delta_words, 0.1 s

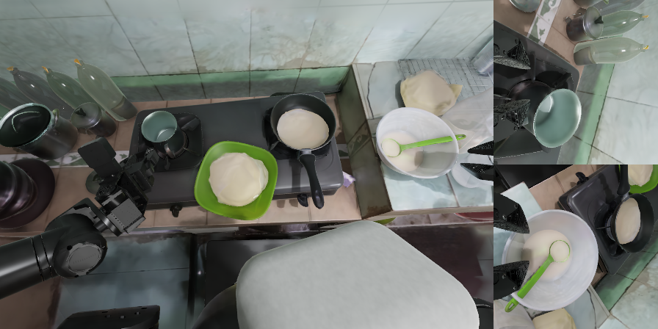R 551 527 198, -41 81 42, 58 -12 81, 38. L -305 615 245, -23 64 73, 93 -9 36, 42. Camera 911, 0 95 33, 100 0 0

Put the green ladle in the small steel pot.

R right 16 down 2 away 29 tipnear 4 ccw 10 tipright 5 close 1 L right 4 down 29 near 102 tipaway 10 cw 8 tipleft 4 close 1
